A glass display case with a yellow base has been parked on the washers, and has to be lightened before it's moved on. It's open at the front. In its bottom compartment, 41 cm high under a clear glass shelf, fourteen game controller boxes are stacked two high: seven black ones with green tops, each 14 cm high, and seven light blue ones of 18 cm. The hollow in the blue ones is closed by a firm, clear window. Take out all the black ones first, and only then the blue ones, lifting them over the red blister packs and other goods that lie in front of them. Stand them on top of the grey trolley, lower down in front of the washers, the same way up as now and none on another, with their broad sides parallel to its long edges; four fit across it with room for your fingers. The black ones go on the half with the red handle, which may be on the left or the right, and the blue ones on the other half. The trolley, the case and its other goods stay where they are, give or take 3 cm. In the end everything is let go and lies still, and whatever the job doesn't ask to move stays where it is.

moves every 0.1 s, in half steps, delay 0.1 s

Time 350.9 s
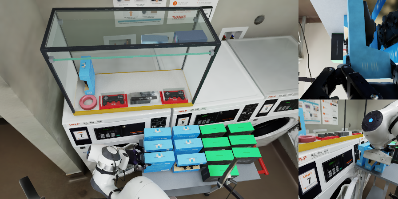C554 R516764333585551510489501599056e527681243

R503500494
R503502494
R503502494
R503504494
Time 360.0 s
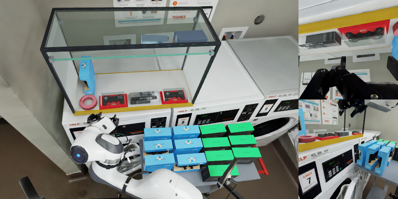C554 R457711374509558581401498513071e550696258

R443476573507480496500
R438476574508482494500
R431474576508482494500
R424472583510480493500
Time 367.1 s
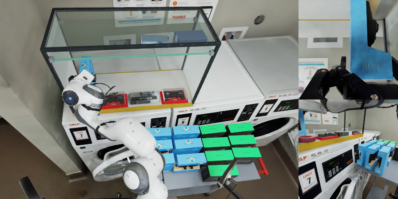C554 R415711439490551585401501488071e506696302

hold
R500496497
R500496497500498500460
R501496496501500499460
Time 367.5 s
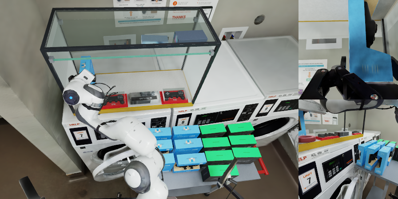C554 R415711439489552585401499487071e507697304

R503498497501500499460
R503500497500500497460
R504500499500500497460
R504500499500500497460
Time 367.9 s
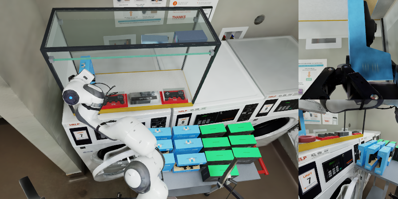C554 R415711439489552585401499487056e507697304

hold
hold
hold
hold
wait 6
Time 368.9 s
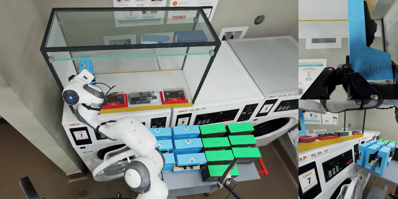C554 R415711439489552585401500487056e507697303

hold
hold
hold
hold
hold
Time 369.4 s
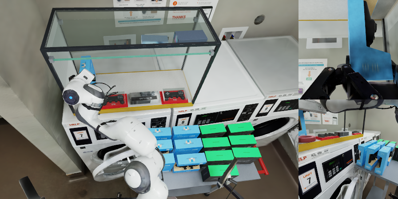C554 R415711439489552585401501487056e507697303

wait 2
R497490497
R497480497
R497462497
R496442499
R496422499
R496408499
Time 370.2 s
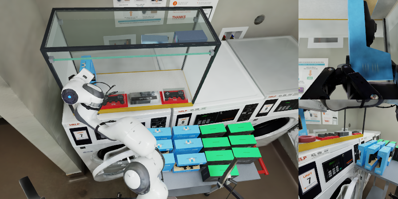C554 R416708438491552585401502488056e506696302

R498418484500496506490
R500432472500496506490
R504450453500494506490
R512464439501494504490
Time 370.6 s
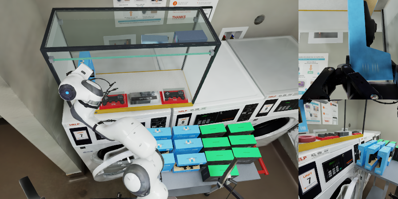C554 R416698436490552585401501487056e506694300

R516476426
R516482421
R515484416
R513482415503500506490
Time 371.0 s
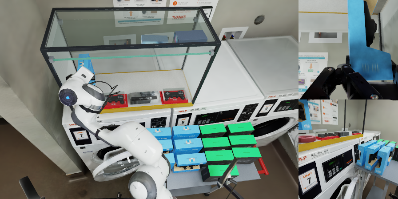C554 R419695425488553584401503484056e512690293

R515480411501502507490
R516476407500504508490
R515476419500506508490
R516472418502508510490
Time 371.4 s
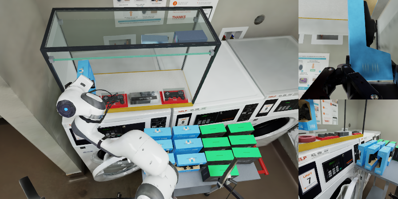C554 R422695412489553584401504485056e519686284

R518470416500508511490
R519466409500510511490
R515464428500506514490e538500461
R519462426500508514490
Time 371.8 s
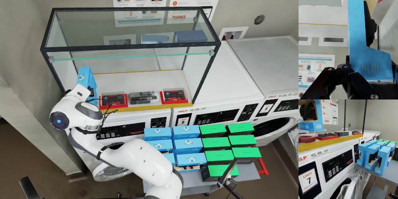C554 R424695400495554584401507490056e522684276

R526460422499510516490
R533458412499514516490
R523458425500510517490
R528458423500512517490
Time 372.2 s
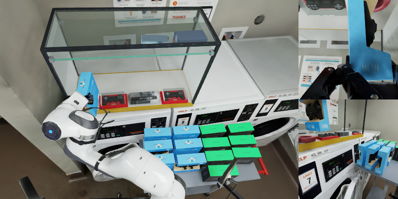C554 R427694389502555584400508497056e524683270

R535462419500516517490
R540464411499520518490
R533462426500514517490
R535468425502516518490
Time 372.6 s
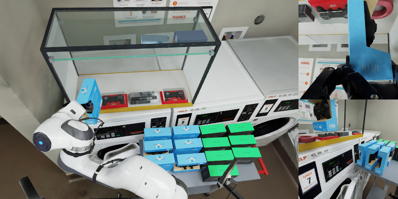C554 R431693377510556582401508507056e526682265

R542476423503520517490
R549482413503524517490
R539478429503518517490
R540484430504518518490
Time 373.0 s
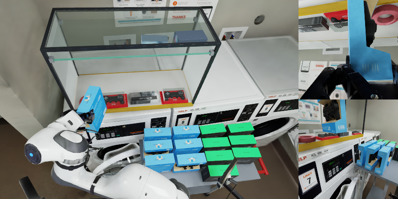C554 R435694366519556580402508518056e528682262

R546490430504522518490
R553496423504526518490
R543492436506520517490
R542494435506520517490e534514471
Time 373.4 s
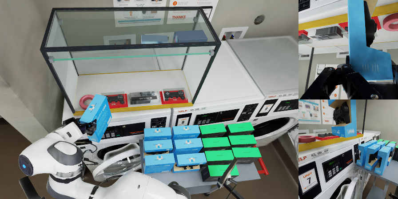C554 R441697356529556577405508530056e529682258

R543500433506522517490
R550506426506526517490
R540498439507520515490
R540502439507520515490
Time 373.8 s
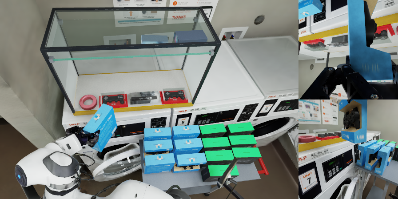C554 R446702346539556573410508542056e529682254

R542506435506522517490
R547512426504526518490
R539502440507520518490
R539504440507520518490
